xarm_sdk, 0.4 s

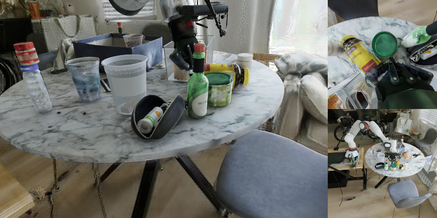R 598 -369 63, -7 -33 -94, -98 20 1, 0. Camera 98 -650 262, 69 56 -46, 60 -80 -6
arm.set_servo_cartesian([598.2, -368.9, 63.3, 179.6, -19.8, -101.1])
arm.set_gripper_position(0)

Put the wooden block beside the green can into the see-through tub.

arm.set_servo_cartesian([596.9, -368.8, 61.0, 179.7, -20.5, -100.5])
